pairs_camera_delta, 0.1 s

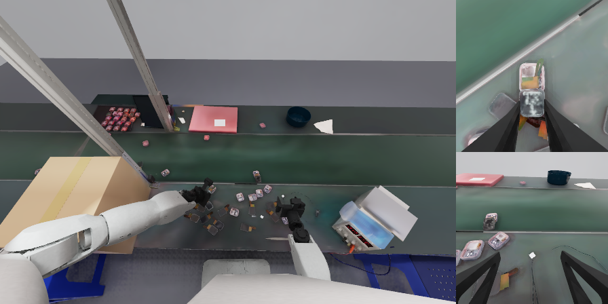R 316 251 862, 3 -57 82, 100 1 -3, 89. L -121 245 928, 31 14 94, 80 50 -33, 34. Base. Camera 922, 0 -57 -82

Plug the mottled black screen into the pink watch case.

R: position x=+0 y=+0 z=+0 grip=-1 | L: position x=+5 y=-11 z=-6 rotation rx=-1.5 ry=+0.2 rz=+0.6 grip=-11 | base forward=+0 left=+0 turn_left=+0.0
